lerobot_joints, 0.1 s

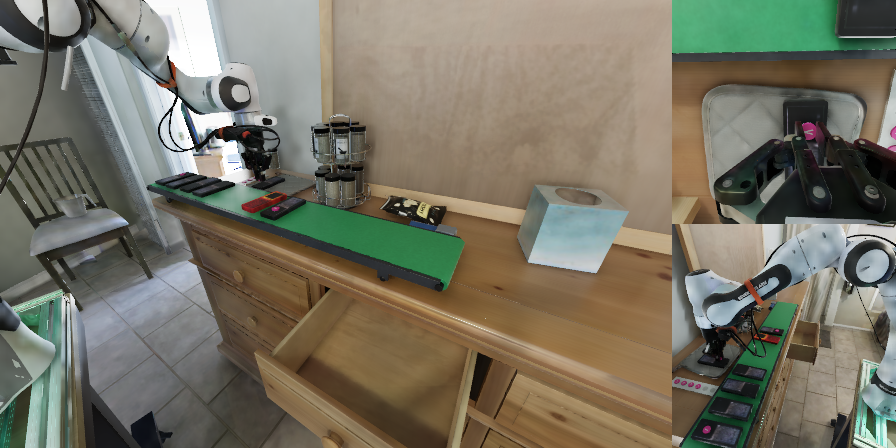R joints 15 36 8 -86 -8 121 13, 663 246 50, 0 -3 -100, -22 97 -3, 18. Camera 250 -611 335, 59 66 -47, 73 -68 -4
{"j1.pos": 14.8, "j2.pos": 35.9, "j3.pos": 7.6, "j4.pos": -86.0, "j5.pos": -8.0, "j6.pos": 121.0, "j7.pos": 13.2, "grip.pos": 21}

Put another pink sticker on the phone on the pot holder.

{"j1.pos": 13.3, "j2.pos": 35.5, "j3.pos": 8.7, "j4.pos": -86.2, "j5.pos": -6.4, "j6.pos": 121.5, "j7.pos": 10.2, "grip.pos": 0}
